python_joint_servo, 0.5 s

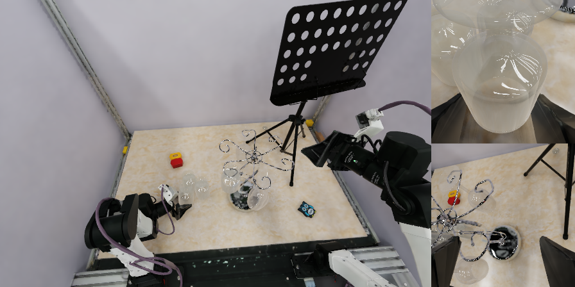R joints 4 51 82 -49 -14 21, 251 -245 402, 91 27 -32, 12 -90 -41, 86. L joints 8 102 12 68 63 17, 285 201 43, 53 -83 -19, -84 -55 5, 69. Camera -60 75 845, 64 -3 -77, -7 -100 -2
right.servo_j([0.066, 0.897, 1.427, -0.858, -0.239, 0.368])
right.gripper.move(0.086)
left.servo_j([0.138, 1.781, 0.205, 1.179, 1.097, 0.304])
left.gripper.move(0.069)

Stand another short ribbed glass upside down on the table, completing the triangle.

left.servo_j([0.108, 1.964, 0.272, 1.345, 1.114, 0.273])
left.gripper.move(0.052)
